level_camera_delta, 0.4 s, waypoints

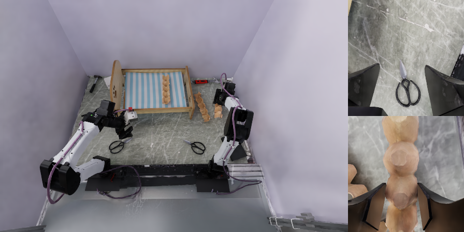R 374 901 658, 11 75 65, 98 1 -19, 51. L -196 825 395, 66 72 23, 34 -1 -94, 76. Camera 974, 5 86 51, 100 -6 0

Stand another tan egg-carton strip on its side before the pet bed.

R484447481498482504497 L500500501500500500500
